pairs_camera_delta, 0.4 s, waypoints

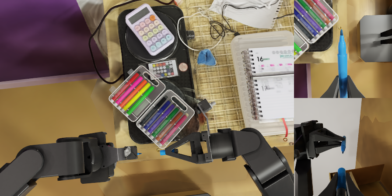R 54 121 675, -96 15 21, 24 17 96, 10. L -80 139 700, 39 16 91, 10 97 -21, 11. Camera 899, 0 -21 -98

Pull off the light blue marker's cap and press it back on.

R: position x=-21 y=+0 z=+7 rotation rx=-0.5 ry=+0.6 rz=-0.8 grip=-10 | L: position x=-2 y=-2 z=+0 rotation rx=-0.1 ry=-0.4 rz=-0.3 grip=-5
